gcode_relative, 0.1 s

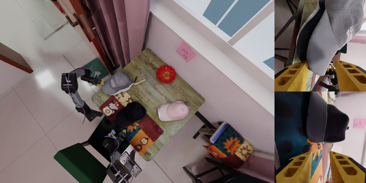R 143 -71 45, 90 27 -33, 35 -1 94, 31. L 281 390 66, 50 -79 -36, 20 -31 93, 50. Camera 275 -113 1256, 16 18 -97, 73 -68 -1

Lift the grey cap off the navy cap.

T1 G91 G1 X0.0 Y0.0 Z0.0 A0.0 B0.0 C0.0 S32.2
T2 G91 G1 X0.0 Y0.0 Z0.0 A0.0 B0.0 C0.0 S49.4
